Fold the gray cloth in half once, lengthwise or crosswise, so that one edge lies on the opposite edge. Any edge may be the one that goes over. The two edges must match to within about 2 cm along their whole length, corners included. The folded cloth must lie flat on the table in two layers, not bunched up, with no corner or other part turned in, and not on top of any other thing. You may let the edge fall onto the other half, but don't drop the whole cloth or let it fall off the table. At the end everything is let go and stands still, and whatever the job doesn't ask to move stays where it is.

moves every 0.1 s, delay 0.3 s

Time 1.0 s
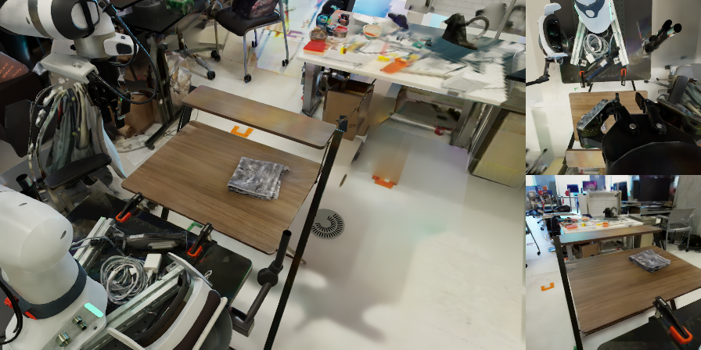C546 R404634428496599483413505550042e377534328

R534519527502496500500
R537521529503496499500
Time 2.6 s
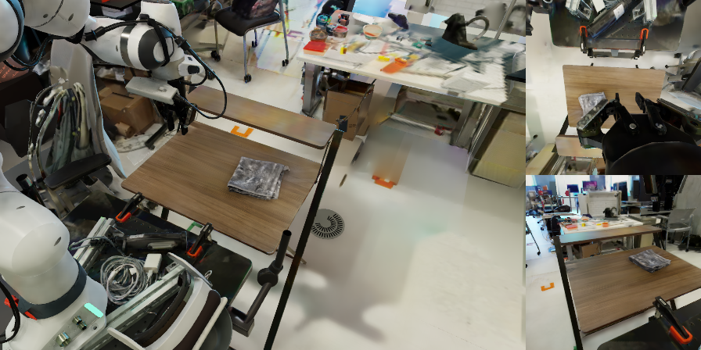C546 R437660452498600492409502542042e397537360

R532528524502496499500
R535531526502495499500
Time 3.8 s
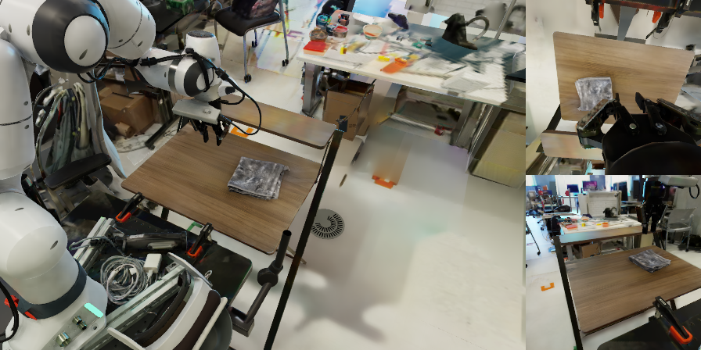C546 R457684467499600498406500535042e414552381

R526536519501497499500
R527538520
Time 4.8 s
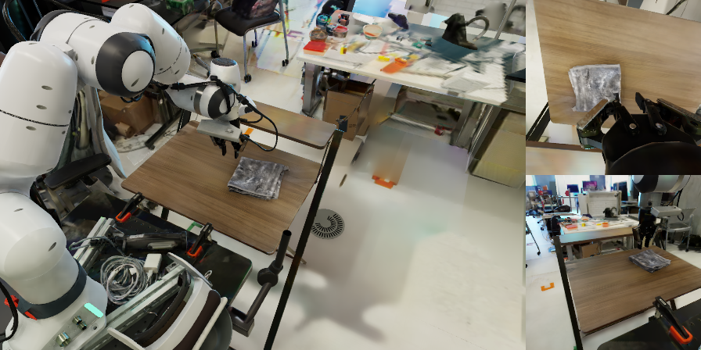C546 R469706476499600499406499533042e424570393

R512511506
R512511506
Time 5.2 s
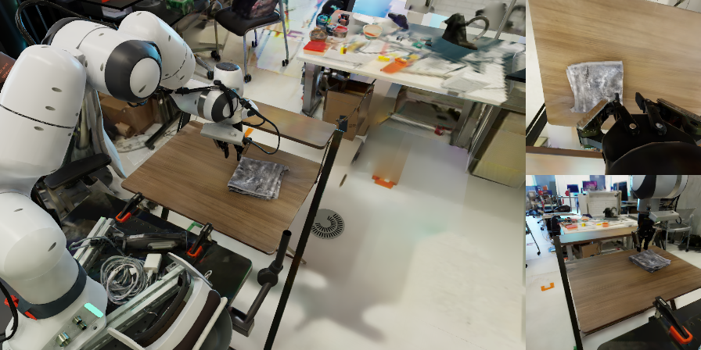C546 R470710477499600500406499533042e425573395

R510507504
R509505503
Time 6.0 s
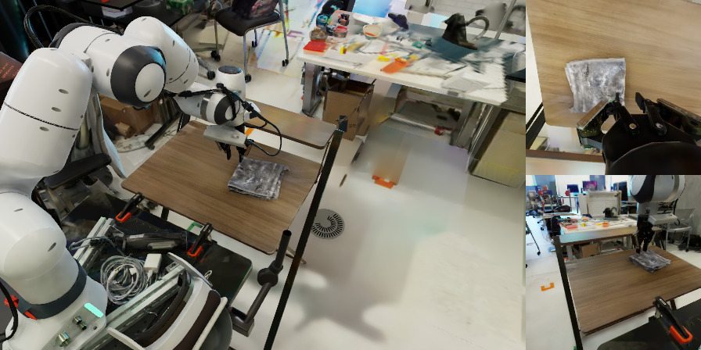C546 R472712478499600500405500532042e427576396

hold
hold
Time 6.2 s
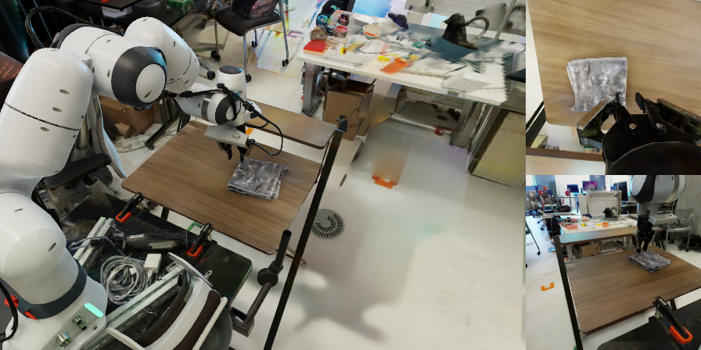C546 R473713478500600500405500532042e427576396

hold
hold
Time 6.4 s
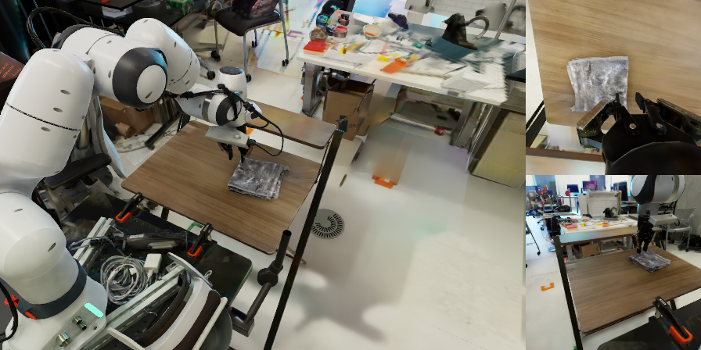C546 R473713478500600500405500531042e427577396

hold
R497511500
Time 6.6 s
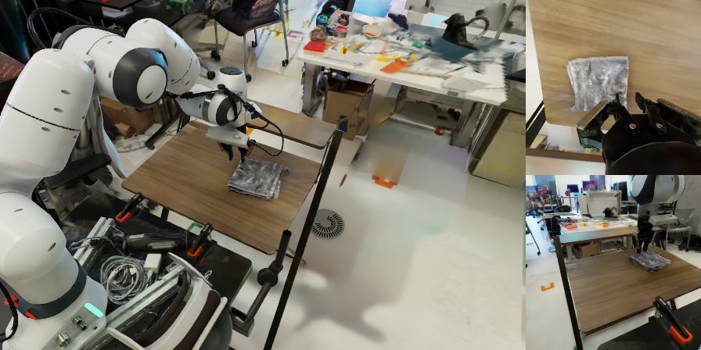C546 R473713478500600500405500531042e427577396

R495521500
R494528499
R494530500
R494526501
R496518503
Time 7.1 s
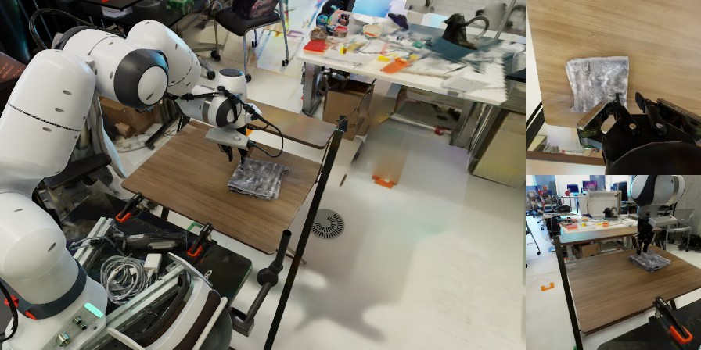C546 R473717478500600500405500531042e427578397

R498513503
R499510503
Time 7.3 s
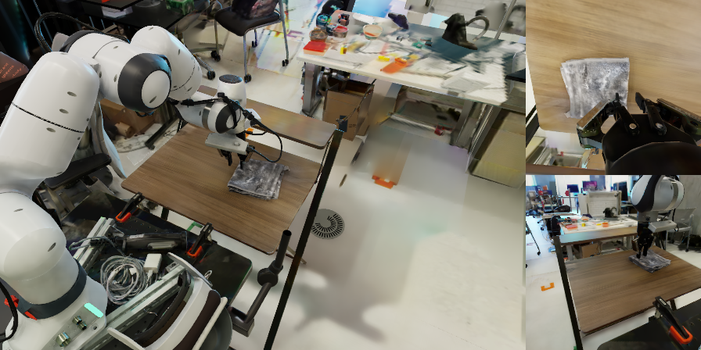C546 R472721477500600500405500531042e428581398

R499509503
R499510503
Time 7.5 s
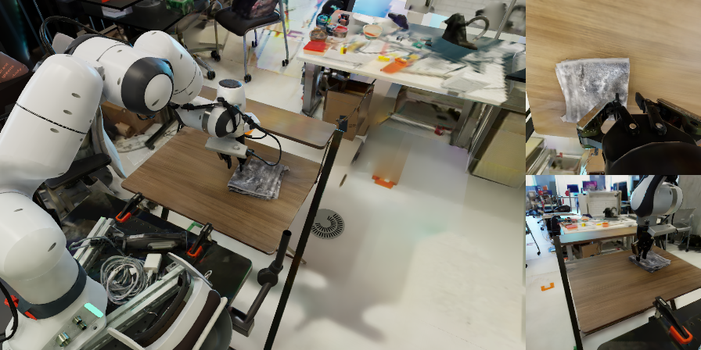C546 R471724477499600500405500531042e428583399

R499511502
R499511502
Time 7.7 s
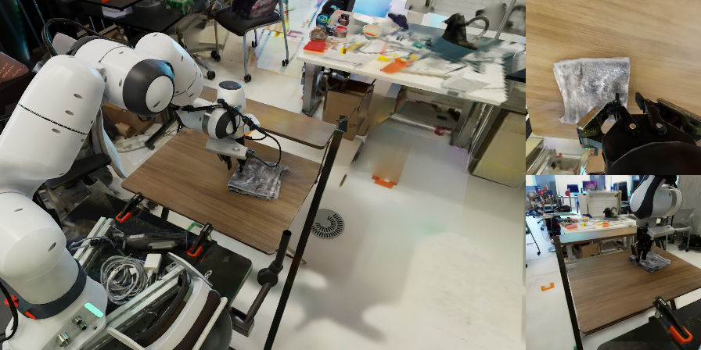C546 R471725478499600500405499531042e429584399

R500508502500501499460
R500505502500501499460
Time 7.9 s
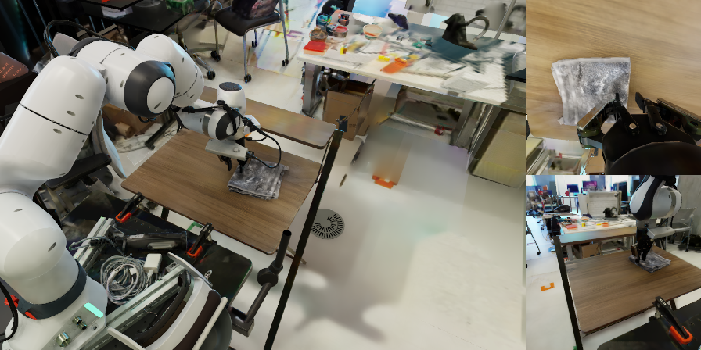C546 R471726478499600500405499531042e429584399

R499503502499501499461
R497503501499501500471
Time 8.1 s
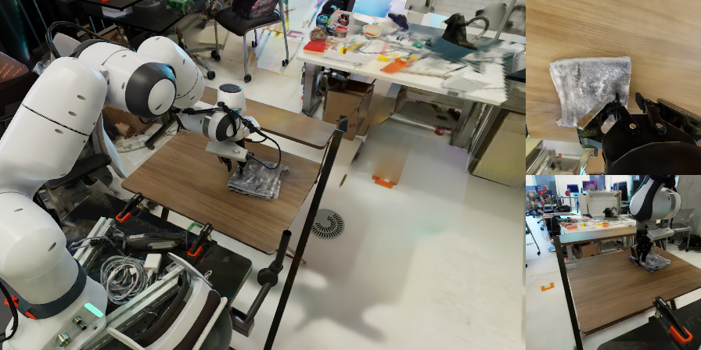C546 R471728478500600500405499531039e429585400

R496504501499501500480
R498504499499502500490
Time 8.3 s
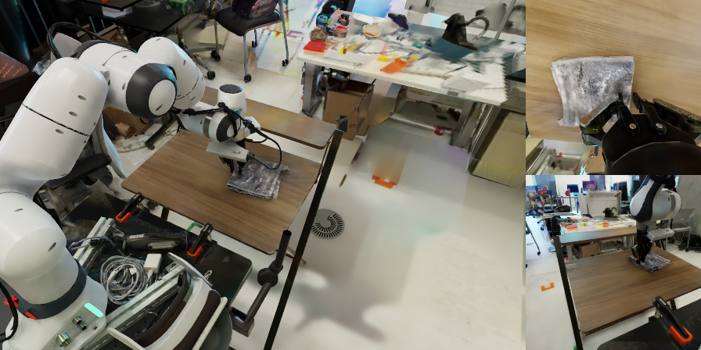C546 R472727478500600501405500531020e429585400

R499503499499502500491
R499502499499502500491
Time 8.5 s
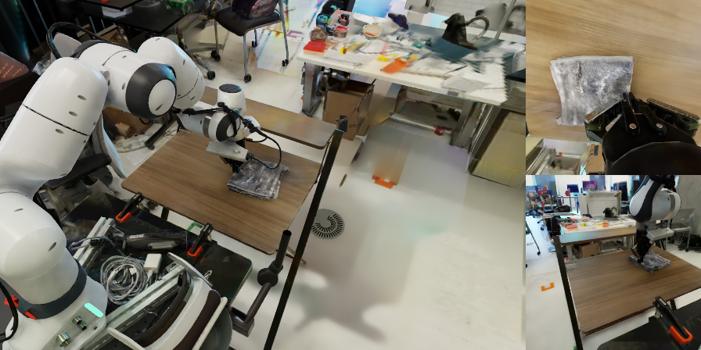C546 R471728478500600500405500530009e429586400

R499502499499501500491
R499502498
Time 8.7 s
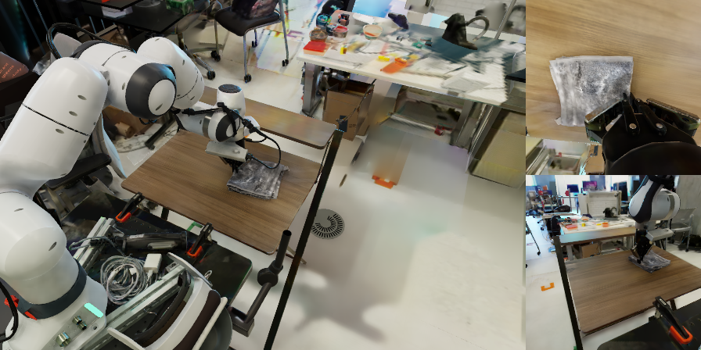C546 R471728478500600500405500531009e429586400

R499502498
R499502498
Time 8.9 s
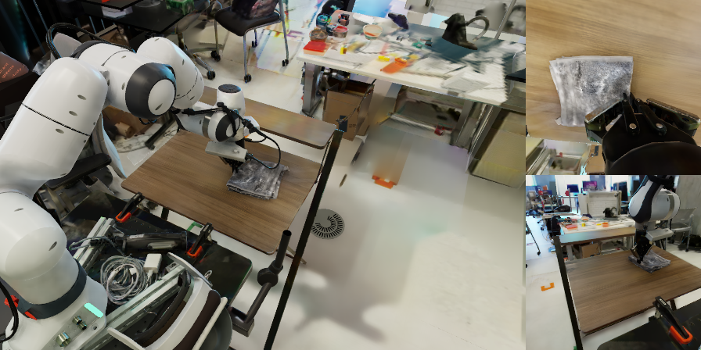C546 R471728479501600500405500531009e428586400

R500501498
R500501498
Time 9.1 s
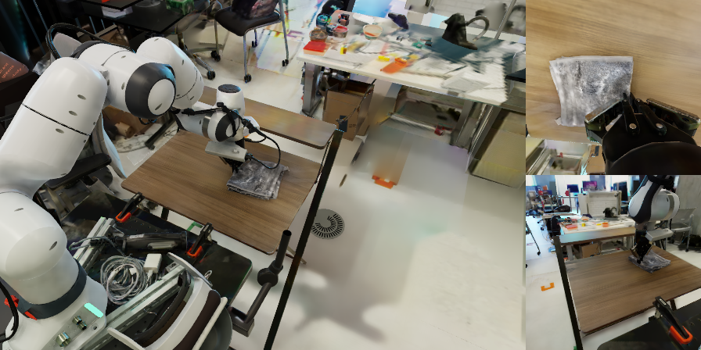C546 R471728479501600500405501531009e428586400

R500501498
R500501498
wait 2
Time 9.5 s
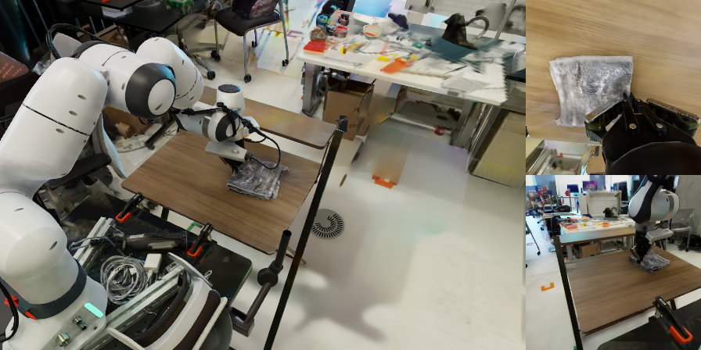C546 R471728479500600500405501532009e428586400

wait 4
R507482496500502500491
R514463494500504500491
R527449489501504502491
R536436488502503503491
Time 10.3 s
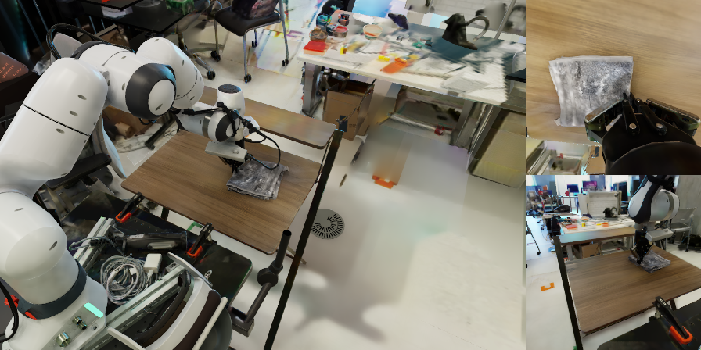C546 R471728478500600499405500532009e428586400

R541439487504502507491
R541447488507500511491
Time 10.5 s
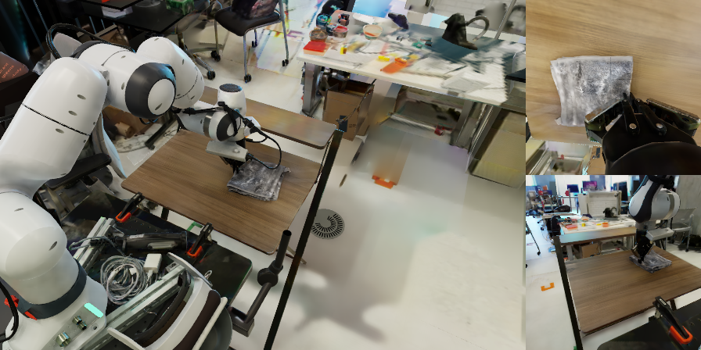C546 R474726476500600498406501534009e429584399

R536459492508499513491
R536473493509498514491
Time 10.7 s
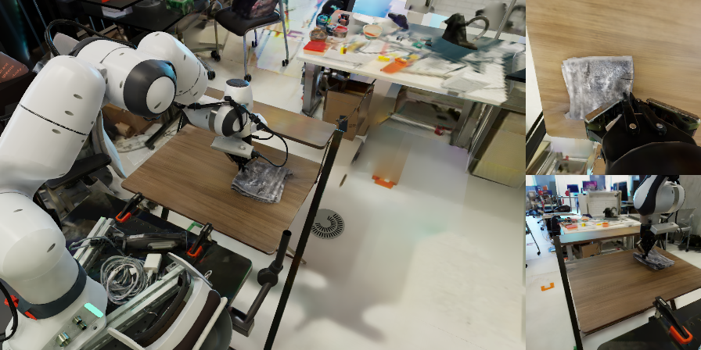C546 R481719473499600497407500536009e431581396

R536482496510497515491
R535489500510497514491
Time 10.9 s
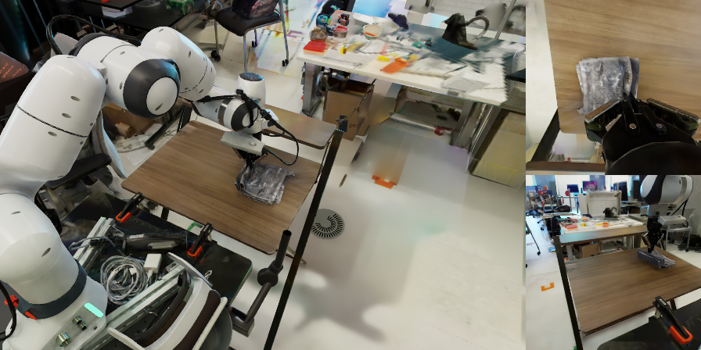C546 R488713470494600499407495538009e435580392

R537498503511498515491
R535503506511498514491
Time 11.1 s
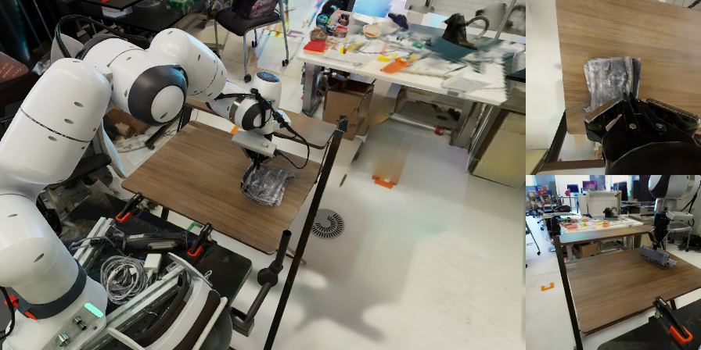C546 R494711466487599500408488537009e439581388

R533505510511498513491
R526502514510498510491
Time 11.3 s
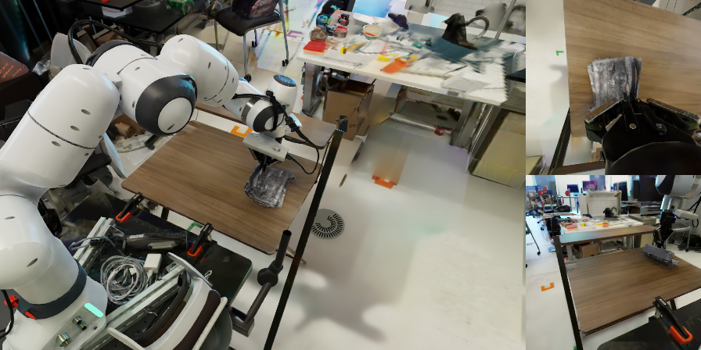C546 R499711463480598502409480537009e444584386

R522501516510499508491
R518499518510499507491
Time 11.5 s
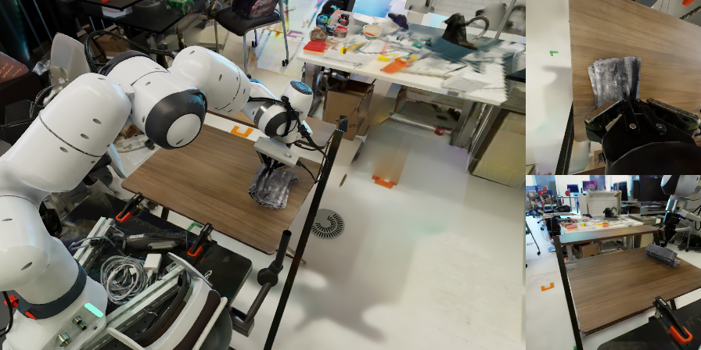C546 R503714460473596504411473537009e448590384

R516497518510499506491
R516495516509499506491
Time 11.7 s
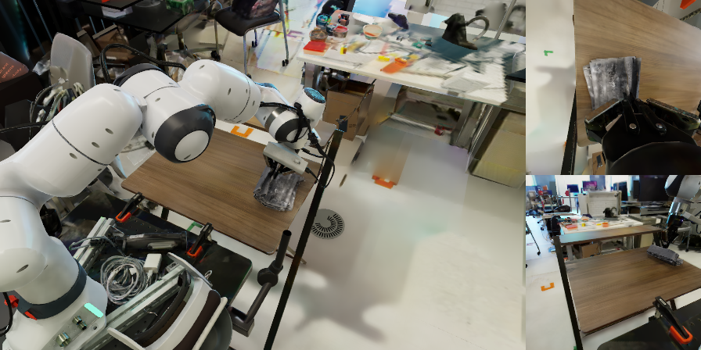C546 R506716459469595506412469536009e450596383

R515493515509499505491
R515492515509499504491
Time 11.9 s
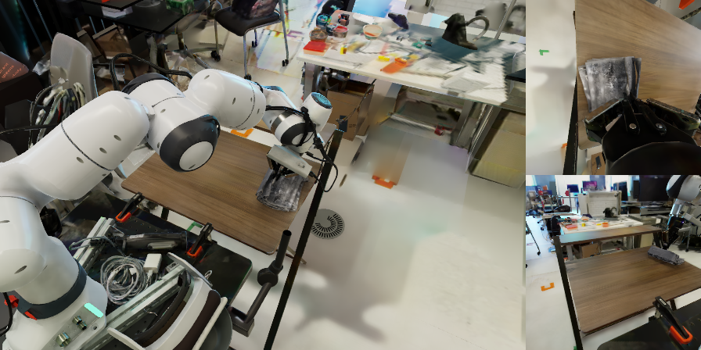C546 R508718459466594507413465536009e452600383

R514492515509499504491
R514492515509499504491
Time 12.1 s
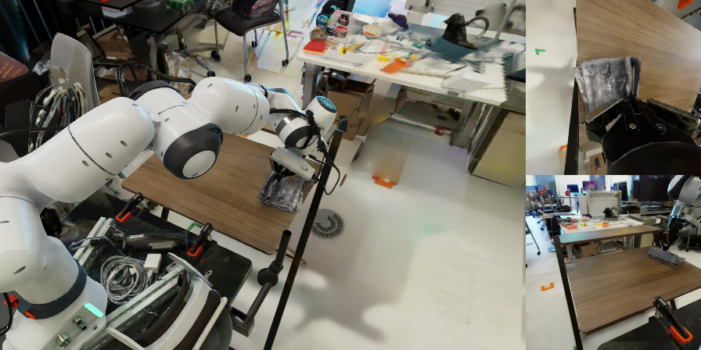C546 R509719459463593508414463536009e453604382

R513491515509499503491
R512489516509499502491
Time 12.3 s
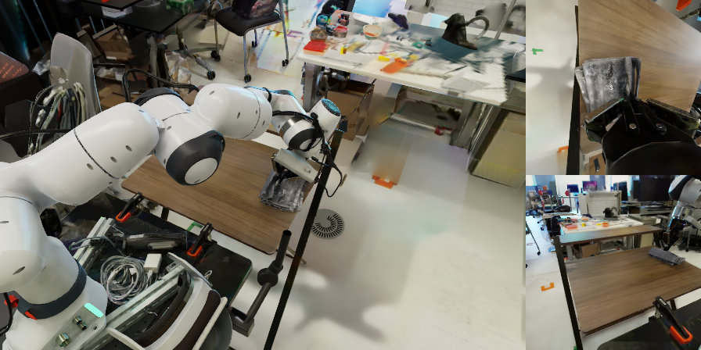C546 R510720459461592508415461535009e453608382

R510488516508499501491
R508486516508499500491
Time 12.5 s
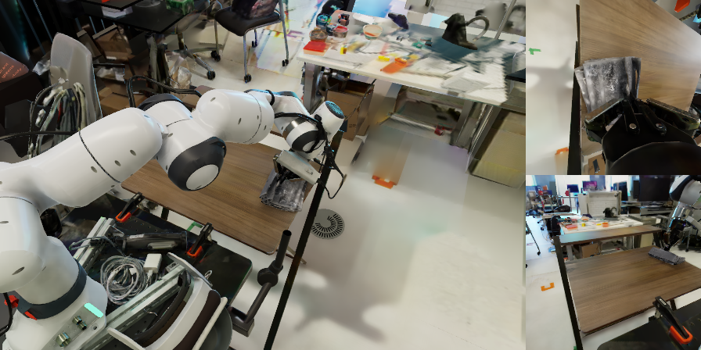C546 R511721458459591509416459535009e454612382

R507485516508499500491
R506484515507499500491
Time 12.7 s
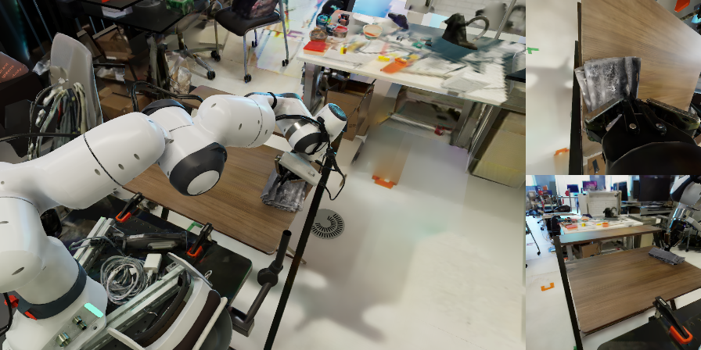C546 R512722458459591509416458535009e454614382

R505484515507499500491
R505486512506500500491
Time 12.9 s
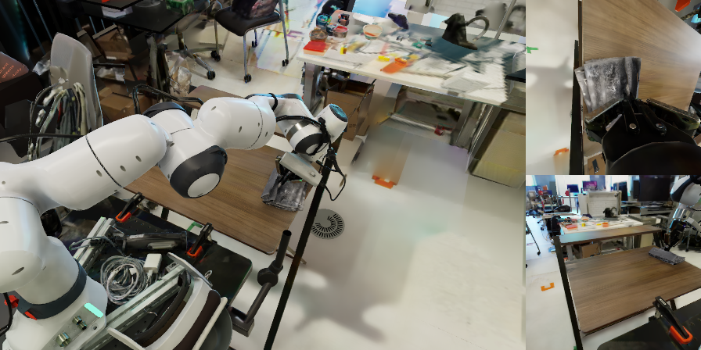C546 R512722459459591510416458535009e454615382

R503491507504500500491
R501496502
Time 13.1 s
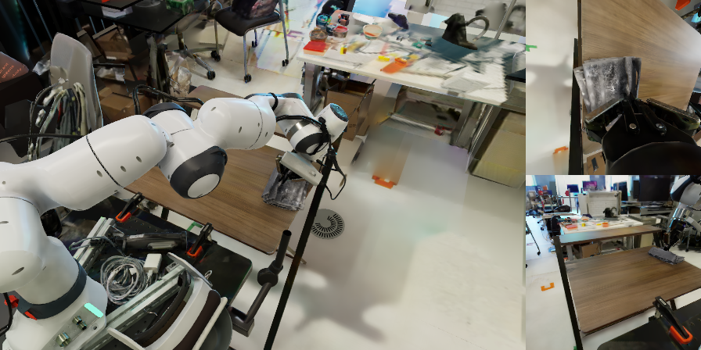C546 R513720461459590512416457533009e454615382

hold
hold
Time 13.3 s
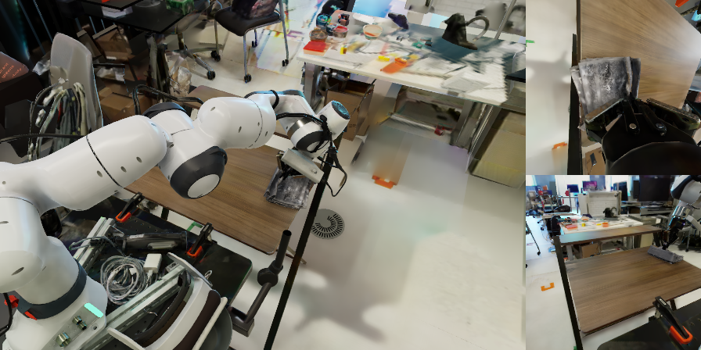C546 R513718463459590515416456532009e454615382

hold
hold
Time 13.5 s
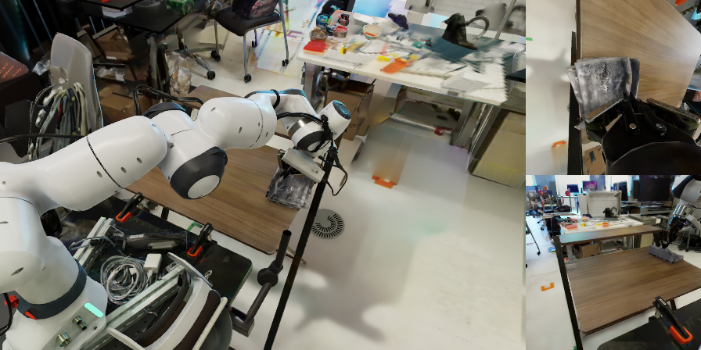C546 R514718463459590516416456531009e454615382

hold
hold
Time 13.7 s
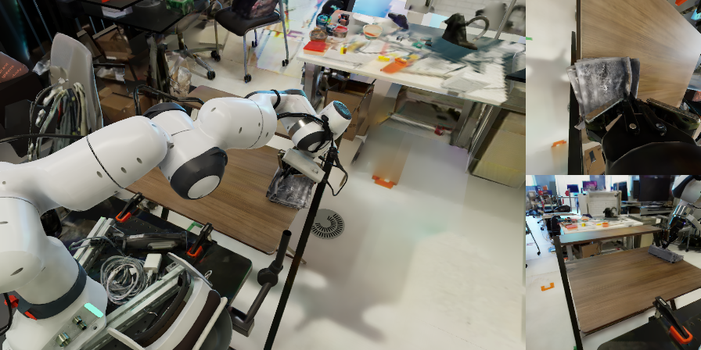C546 R514718463458590516416456531009e454615382

hold
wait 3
R501498499
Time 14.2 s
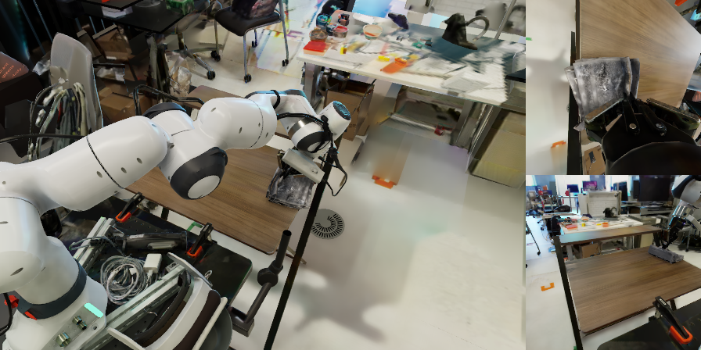C546 R513718463458590515416456531009e454615382

R501498499
hold
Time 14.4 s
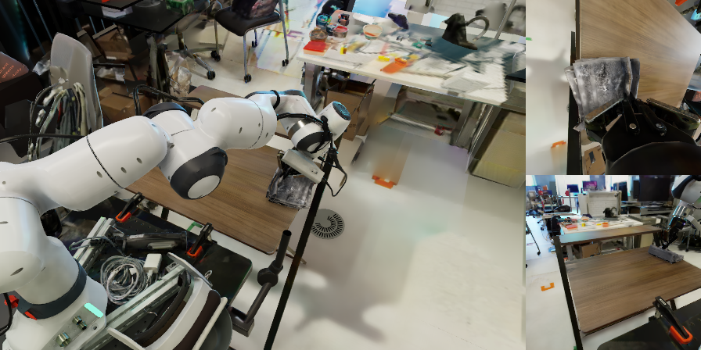C546 R513719463458590516416456531009e454615382

hold
hold
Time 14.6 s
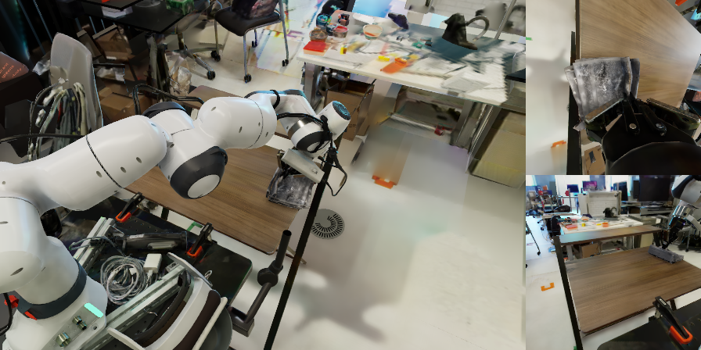C546 R513718463459590516416456531009e454615382

hold
hold
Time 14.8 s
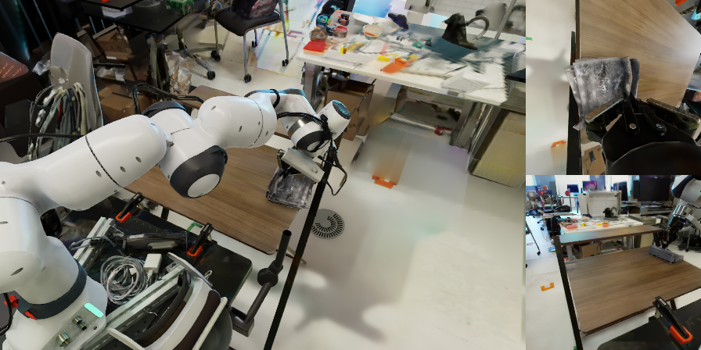C546 R513718463459590516416456531009e454614382

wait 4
R486502505499500498491
R472504510498500495491
R465503512497500495491
R455499513495500493491
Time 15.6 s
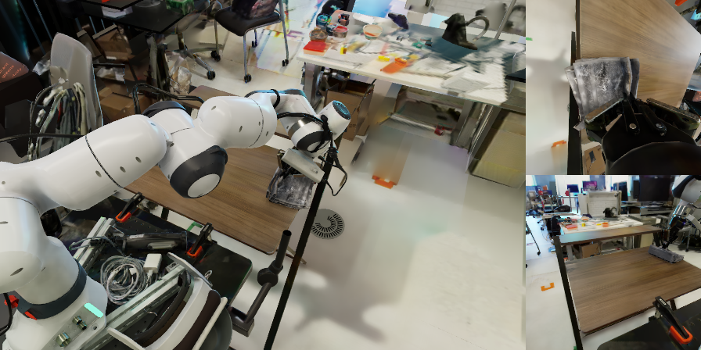C546 R513718463459590516416456532009e454613382

R451496512494500491491
R449495510494500489491
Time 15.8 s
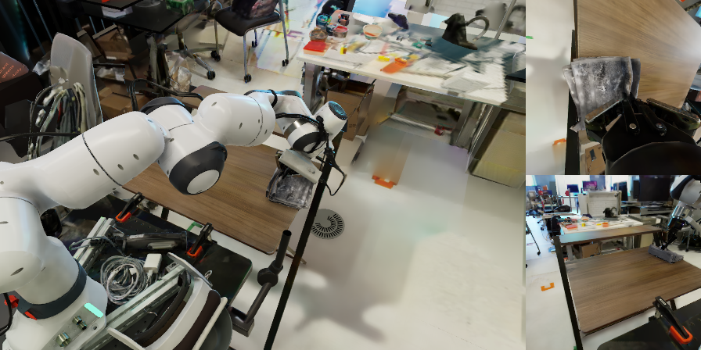C546 R510720465462591516415459531009e453609383

R461494503494500491491
R461493502493500490491
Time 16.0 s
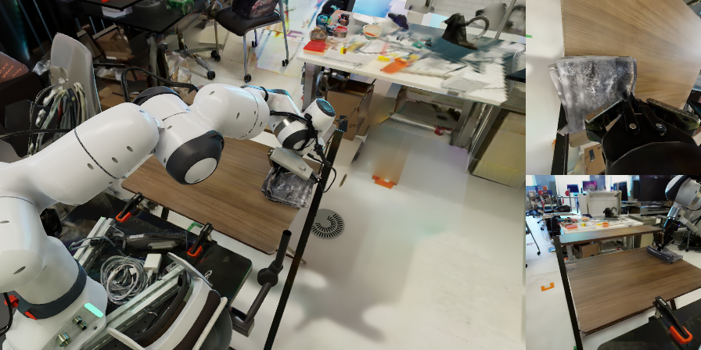C546 R504721469465592515413462532009e451603384

R462493502493500489491
R458494506493500487491
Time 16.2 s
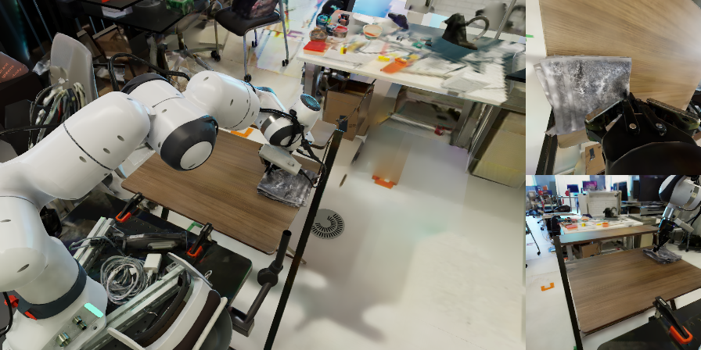C546 R497721472469594514412466533009e448597386

R464494505494499489491
R462491508495499489491
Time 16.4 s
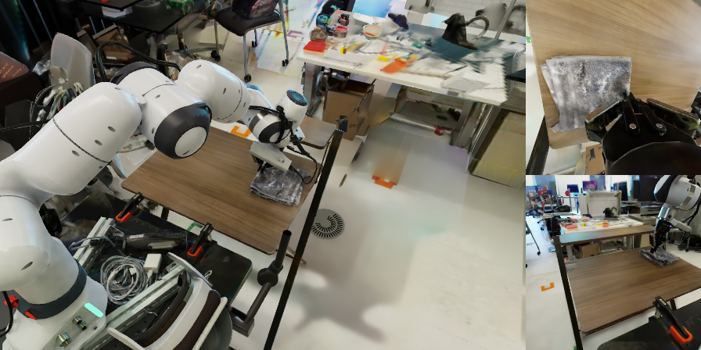C546 R492720472473596511410471534009e445592388

R462488509495499488491
R459486511494500487491
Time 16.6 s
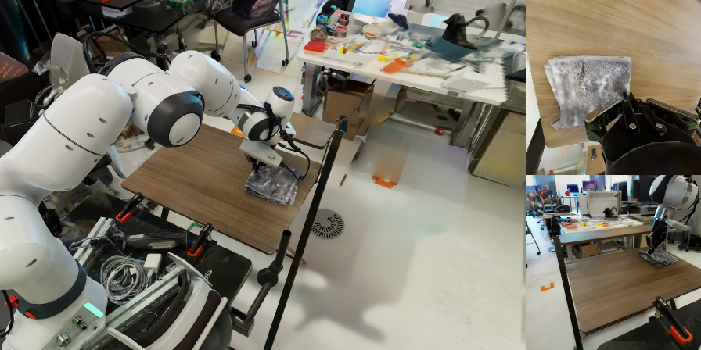C546 R486720474479597509409477534009e442588390

R466487509495500489491
R464483511496500490491
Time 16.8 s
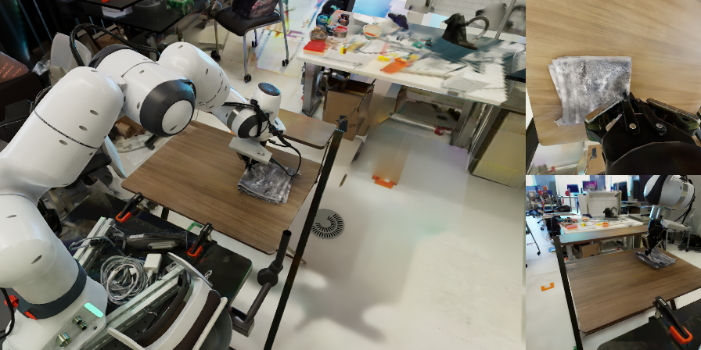C546 R481719475483598507408482535009e438584392

R464479512497500491491
R462476513497499491491
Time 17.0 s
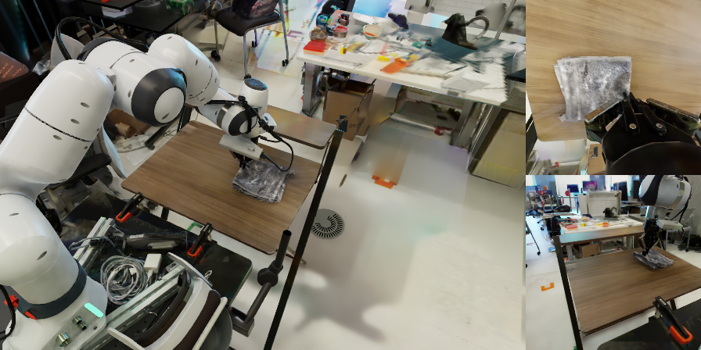C546 R475718477488599504407488535009e433581394

R469480511497499493491
R465468513499499497491
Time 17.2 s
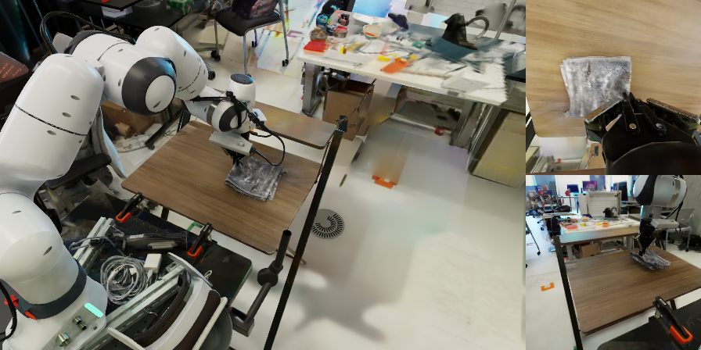C546 R470716479492600503407492536009e429578396

R462458514500499500491
R473455510502500506491
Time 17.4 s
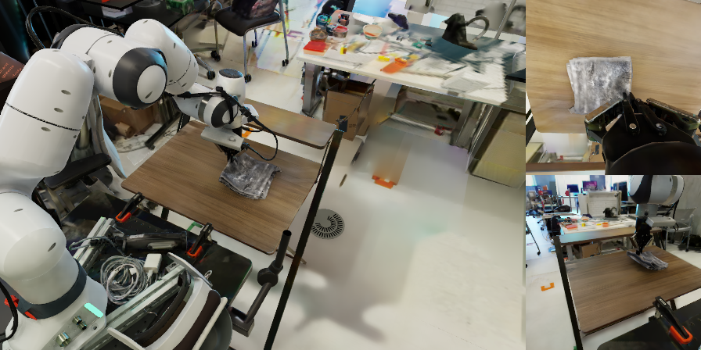C546 R465713480495600502407495535009e425575397

R480456506503500512491
R494475500505500518491
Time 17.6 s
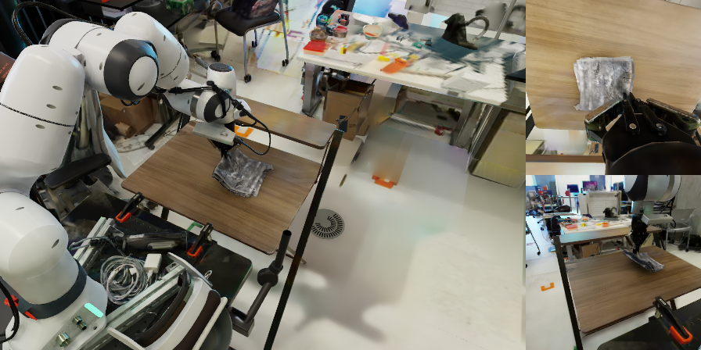C546 R461709482496600502407496535009e422572396

R507495496507498522491
R519514494508497523491
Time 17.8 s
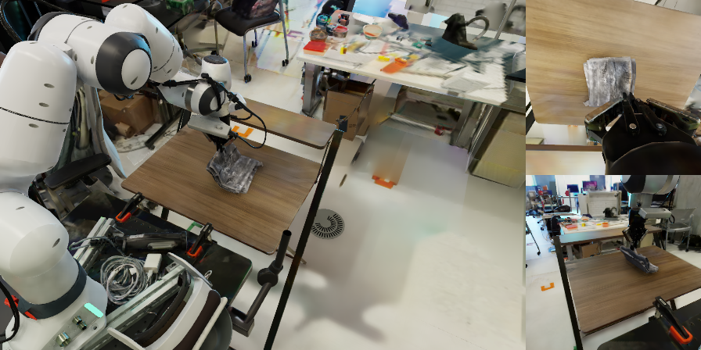C546 R457702484493600503407493536009e421569394

R526524495508497523491
R527527503509497521491
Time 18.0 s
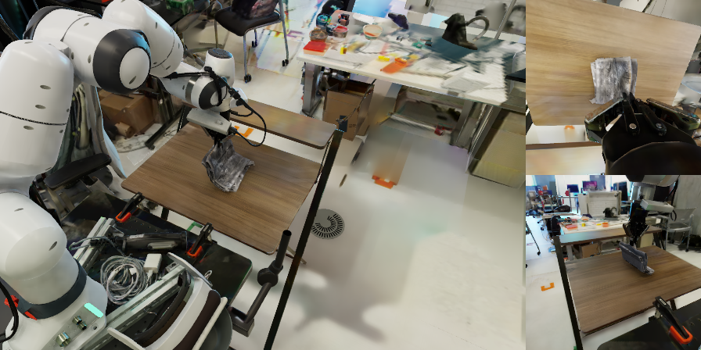C546 R458699482484599506409483537009e424567391

R529526508509497520491
R531524511509497519491
